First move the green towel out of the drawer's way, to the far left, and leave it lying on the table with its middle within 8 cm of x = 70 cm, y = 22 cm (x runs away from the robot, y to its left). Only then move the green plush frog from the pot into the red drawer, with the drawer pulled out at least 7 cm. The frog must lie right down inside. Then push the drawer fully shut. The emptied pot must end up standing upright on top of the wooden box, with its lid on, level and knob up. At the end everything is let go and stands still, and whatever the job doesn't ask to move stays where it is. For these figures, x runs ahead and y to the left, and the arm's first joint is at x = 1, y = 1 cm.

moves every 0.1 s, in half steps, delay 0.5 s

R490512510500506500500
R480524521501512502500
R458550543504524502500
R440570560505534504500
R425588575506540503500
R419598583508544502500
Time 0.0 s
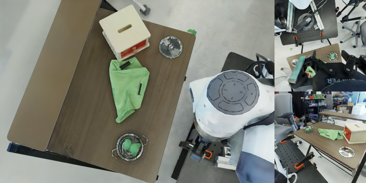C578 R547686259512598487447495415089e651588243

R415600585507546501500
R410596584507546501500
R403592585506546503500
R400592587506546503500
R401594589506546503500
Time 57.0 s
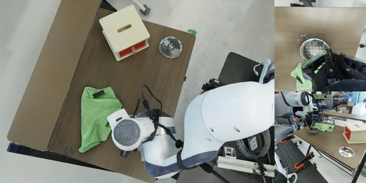C578 R494767261498600498473498404008e580621266

R510454561
R504456560
R503452565
R499446579
R501450566
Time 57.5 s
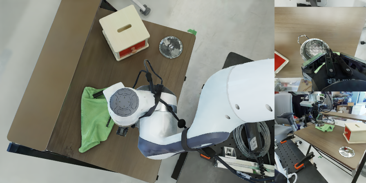C578 R493749281498600500472499404008e588613271

R501452571
R500456573
R499456583
R498462570
R497470575
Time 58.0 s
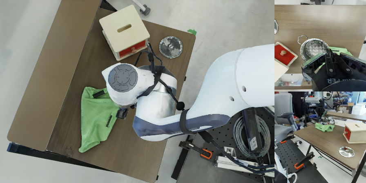C578 R492744294498600500472499404008e590613274

R495478581
R492482592
R492488576
R491492581
R490496584
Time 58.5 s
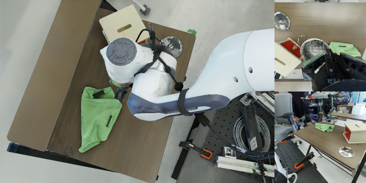C578 R492738307498600500473499404008e592613278

R488496592
R489496578
R488498580
R487498583
R486498593
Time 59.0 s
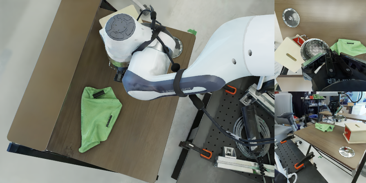C578 R491736321498600500473500404008e591617283

R489498578
R487504574
R489510566
R489510562
R491510556
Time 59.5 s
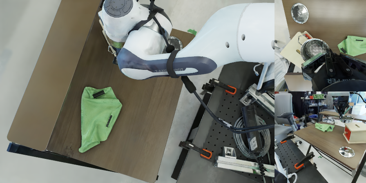C578 R490737336499600500473500404008e589623288

R491506549
R494508533
R494508522
R496510514
R500510512
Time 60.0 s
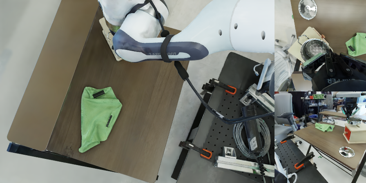C578 R488740348499600500473499404008e587630293

R500510512
R500510512
R500506512
R503506510
R503504510
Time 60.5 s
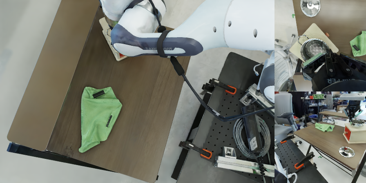C578 R487743351499600499473499404008e585635295

R504504507
R504504507
R504504507
R504504507
R502504503
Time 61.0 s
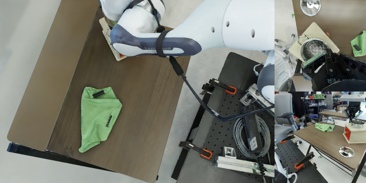C578 R487744352498600499473499404008e585636295

R504504502
R503502501
hold
hold
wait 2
R503502501500500500520
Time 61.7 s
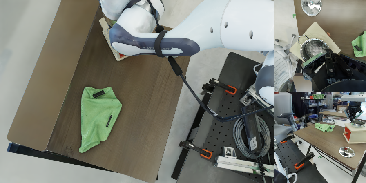C578 R487744352500600500473500404008e584637295

R502502499500500500520
R502502499500500500519
R497496499500500500509
R496488500
R494486501
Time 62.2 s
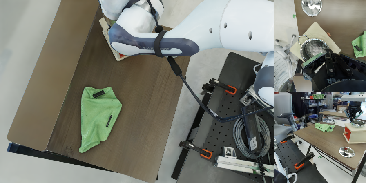C578 R487744352500600500473500404008e584637295

R496488500
R498492497
R500494496
R502496496
R502496496
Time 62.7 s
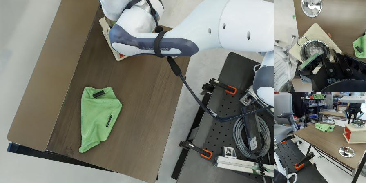C578 R488746353500600499473500404027e584638295

R503478498
R503460498
R508432498
R513412499
R557426502
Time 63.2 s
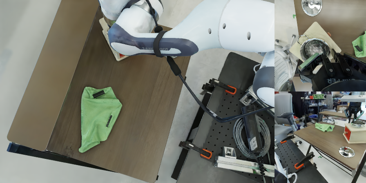C578 R487745353500600500473500404027e584637295

R600448503
R643484501498500501506
R666508500498500501506
R673526496501500502507
R671534490
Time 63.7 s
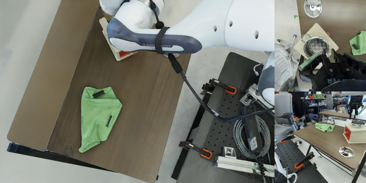C578 R488734353500600500473500404027e587631294

R657556484
R642572483
R616596485
R590612488
R560600489
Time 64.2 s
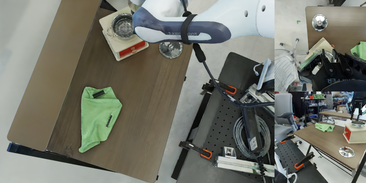C578 R513734357502600499473499404036e597619294

R538586494503500505500
R517556497503500505500
R505530501503498505500
R500514504505498504500
R499506505505498504500
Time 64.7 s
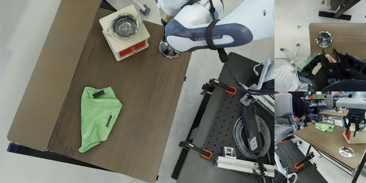C578 R534751356502600498472499404036e604614294

R499506505505498504500
R499506505505498504500
R502506503
R503506501
R504504500
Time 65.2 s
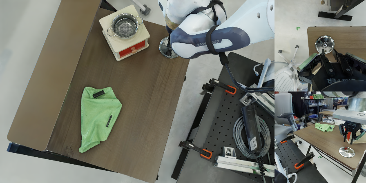C578 R537757355502600498472498404036e603616296

hold
hold
hold
hold
hold
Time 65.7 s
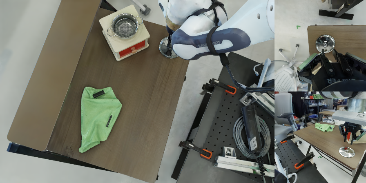C578 R536758355500600499473499404036e603616296

hold
R500518500
R500538500
R500556500
R500564500
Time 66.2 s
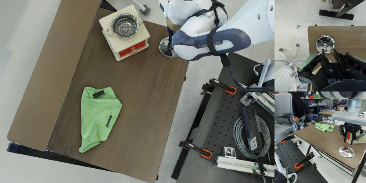C578 R537758355500600500473500404036e603617297

R498560501
R495550503
R492536507
R489528509
R487524510
R487526510
R487526510
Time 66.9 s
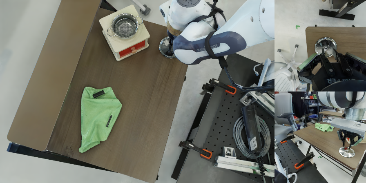C578 R538767354500600499474499403036e601620299

R489528509
R489526509
R487520510
R487514510
R487510510
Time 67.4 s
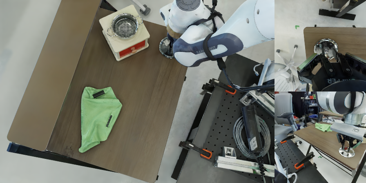C578 R538771354500600499474499403036e600623301

R487508510
R489508509
R489508509
R490508506
R493506504
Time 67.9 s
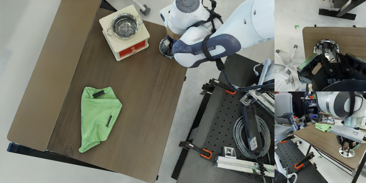C578 R538773354500600499474499403036e599625301

R497504502
hold
hold
R505498497
R505498497
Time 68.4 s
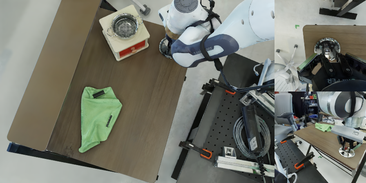C578 R537774355500600500474500404036e599626302

R505498497
R505498497
R505498497
R505498497
R503498498
R503498498
R503498498
R503498498
R503498498
hold
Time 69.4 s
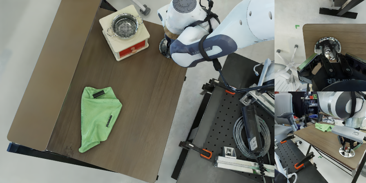C578 R536774356500600500473500404036e598626302

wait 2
R502498499500500500464
R502498499500500500464
R501498497500500500468
R500500496498500501478
R498500497498500501483
R498500497498500501483
R498500497498500501483
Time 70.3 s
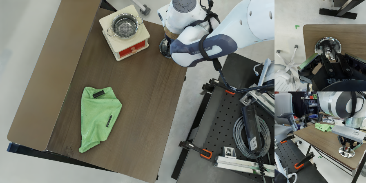C578 R537774356500600500473500404022e598626302

hold
hold
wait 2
R499478498
R499458498
R500412500
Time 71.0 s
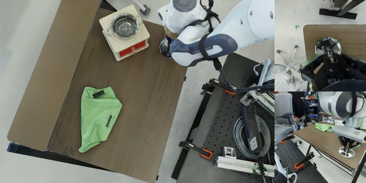C578 R537774356500600500473500404017e598626302

R499372503
R501340502
R502322499
R486324499
R469332499
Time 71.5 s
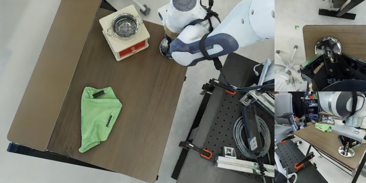C578 R537771355501600499473499404017e600623300

R444378502
R421420511
R404452518
R417478520
R405496524
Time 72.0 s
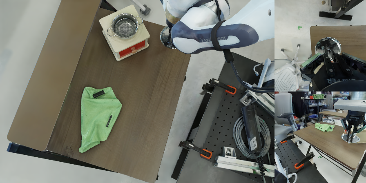C578 R535741356502600499472500404017e606611293

R397508529
R384512531
R398512531
R394512533
R393512534
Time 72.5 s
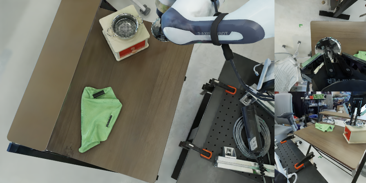C578 R523729356501600499474500403017e605610290

R387510537
R400510534
R409522534
R421530531
R430534531505504501490
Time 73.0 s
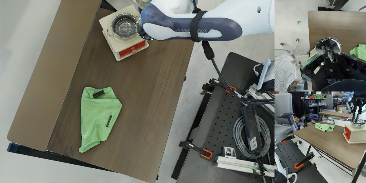C578 R509729358501600498474498403017e598618293

R439532530505502501490
R449526527506502499490
R461524525506502499490
R470522524506502499490
R477524520506502499490
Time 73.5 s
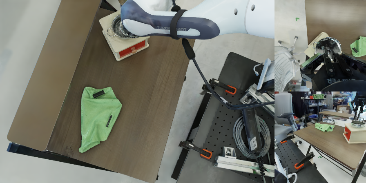C578 R497732360500600497474497404017e591628296

R481524520506502499490
R482524517507502501490
R482522517509502500490
R480516518509502500490
R479510519510502501490
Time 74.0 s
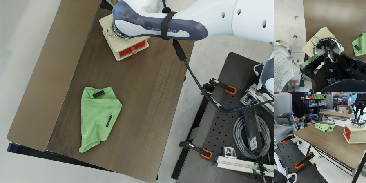C578 R492736361500600496473496404017e587635298

R479506519508502502490
R479506519508502502490
R480506521508502502490
R480506521508502502490
R482508517507500501490
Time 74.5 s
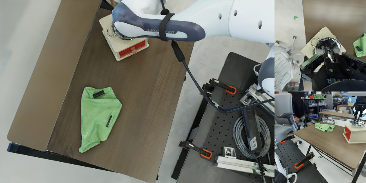C578 R493739361501600496473496404017e587637298

R484508512
R490506506
R496504505
hold
R504502500
R503502498
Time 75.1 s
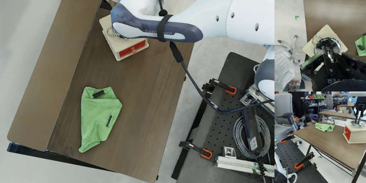C578 R491739363500600499473499404017e585638298

R503502498
R503502498
R503502498
R503502498
R503502498
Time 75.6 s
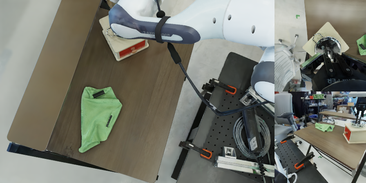C578 R490739363500600500473500404017e585640298

R503502498
R503502498
R503502498
R503502498
R503502498
R503502498
R503502498
R503502498500500500523
R503502498500500500523
R503502498500500500523
R502500496498500501514
R499500494
R499498494
R497498495
R497498495
R497498495
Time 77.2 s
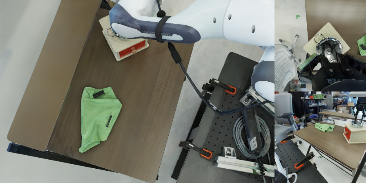C578 R490740364501600500473500404040e585640298

R497498495
R497498495
R497498495
R497482495
R497464495
R509432488500500500509
R520402482500500500509
R540384470500500500521
R557380458499502498514
R562396455497502499519
R560414456497502499509
R546440467497502499508
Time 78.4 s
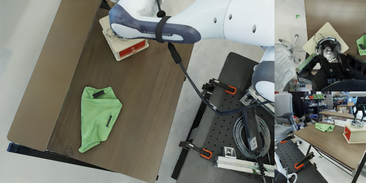C578 R490737363500600500473500404050e586637297

R529462479
R515474487
R508480493
R502480499498504504500
R498478501499504505500
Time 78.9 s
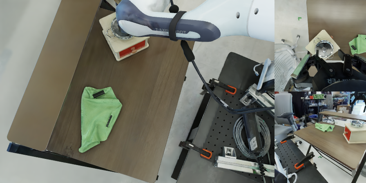C578 R497721358501600501474501403071e592624293

R498478501499504505500
R497484499
R499492498
hold
R497504499
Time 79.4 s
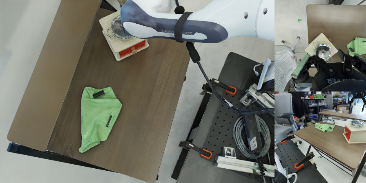C578 R499720356502600500474500404071e594620291

R498504501
hold
hold
hold
hold
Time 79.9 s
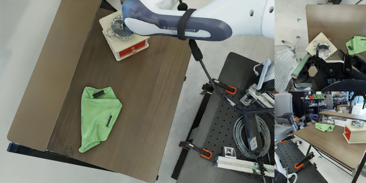C578 R499718356500600499473499404071e595619291

hold
hold
hold
hold
hold
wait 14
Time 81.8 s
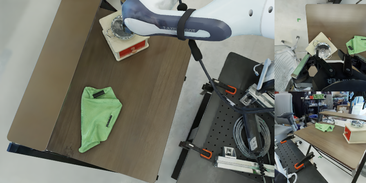C578 R499718356500600499472499404071e595619291

done
